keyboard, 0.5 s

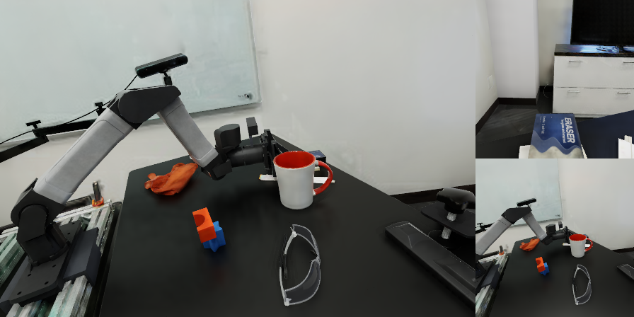R 119 310 613, 100 -1 2, 2 0 -100, 74. Camera 335, -6 41 91, 99 16 0

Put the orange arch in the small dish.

> a5 r60 s6 k1
